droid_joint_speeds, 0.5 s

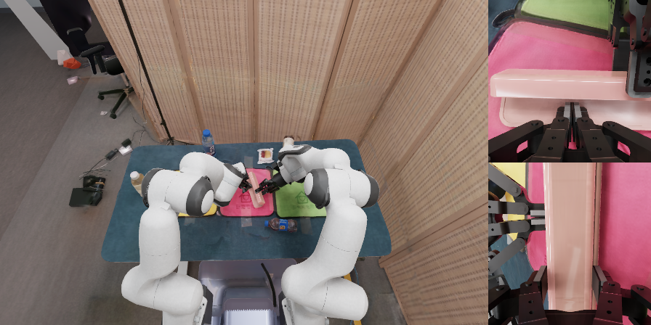R joints -16 38 18 -115 48 121 -99, 509 -79 49, -24 78 -58, 15 -56 -81, 41. L joints -11 32 -12 -121 -76 158 78, 550 -18 41, 16 -55 -82, -96 -29 0, 1. Camera -116 -26 1214, 57 3 -82, 1 -100 -2

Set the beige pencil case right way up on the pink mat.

[-0.02, 0.00, 0.02, 0.00, -0.01, 0.01, 0.00, 0.99, 0.01, 0.03, -0.01, 0.01, -0.03, 0.01, 0.04, 1.00]
